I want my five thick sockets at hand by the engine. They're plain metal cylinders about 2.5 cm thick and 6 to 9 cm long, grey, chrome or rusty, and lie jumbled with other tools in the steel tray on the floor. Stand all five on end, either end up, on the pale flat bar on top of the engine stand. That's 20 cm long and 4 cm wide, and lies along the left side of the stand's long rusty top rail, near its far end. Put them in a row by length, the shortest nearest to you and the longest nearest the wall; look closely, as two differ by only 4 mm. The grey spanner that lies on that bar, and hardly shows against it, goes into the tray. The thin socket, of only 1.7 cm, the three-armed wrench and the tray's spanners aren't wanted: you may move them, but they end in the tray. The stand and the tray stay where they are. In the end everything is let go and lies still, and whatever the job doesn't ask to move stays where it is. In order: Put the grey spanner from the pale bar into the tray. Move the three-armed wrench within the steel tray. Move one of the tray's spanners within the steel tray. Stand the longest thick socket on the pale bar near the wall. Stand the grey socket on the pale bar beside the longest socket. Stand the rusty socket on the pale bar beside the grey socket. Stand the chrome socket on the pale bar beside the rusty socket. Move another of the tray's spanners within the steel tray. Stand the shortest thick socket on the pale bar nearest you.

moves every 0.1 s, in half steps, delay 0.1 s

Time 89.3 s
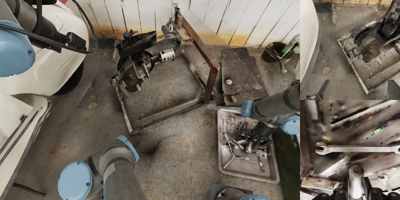C560 R628727303476586455588500452027 L432582353509589545599498486088

R496444502
R492444505
R477434520508496499490
R464426531518492499490
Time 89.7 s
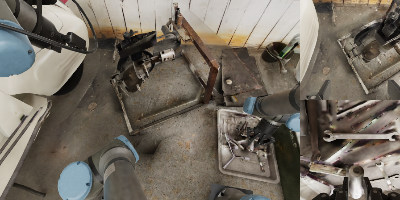C560 R627718304476586456588500452027 L432582353509589545599498486088

R447414544526486500490
R442408551528486500490
R436406555528484500490
R436404555528486498490
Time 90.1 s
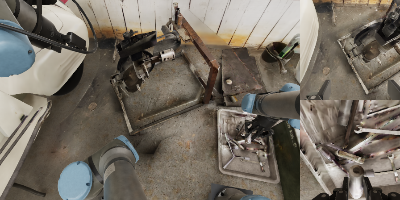C560 R617703312479592467591506460027 L432582353509589545599498486088

R436406555528486498490
R436406555530486498490
R436406555530484500490
R436406555530484500490
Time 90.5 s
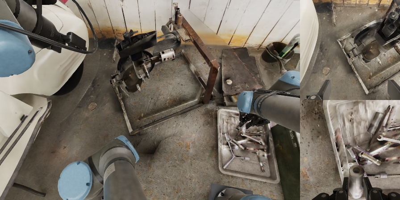C560 R606686322483597483595511470027 L432582353509589545599498486088

R436404555528486500490
R436406555528486498490
R434406555528486498490
R436406557528486500490
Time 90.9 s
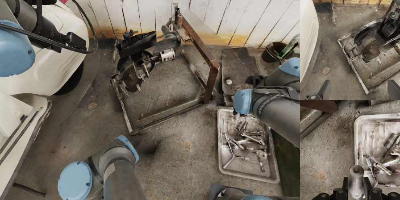C560 R594669332484599499597515482027 L432582353509589545599498486088

R436404555528486500490
R436402557530486500490
R434404555530484498490
R436404557530486498490
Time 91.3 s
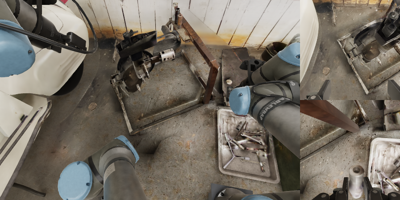C560 R582652342484597515598517494027 L432582353509589545599498486088

R436404555528486498490
R436402557530486500490
R438406553528486500490
R442410553528486500490
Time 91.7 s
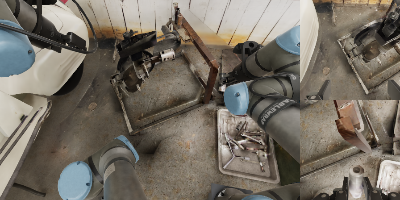C560 R570635352483593531598516506027 L432582353509589545599498486088

R455430540520490498490
R466448531516492499490
R483474513508496499490
R494486506
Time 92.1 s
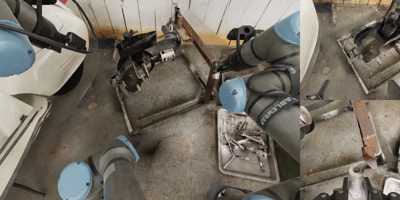C560 R562623359481589541598515514027 L432582353509589545599498486088

R502496500
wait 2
R497494512502498500490
R483488545508494501490
R465480593516490505490
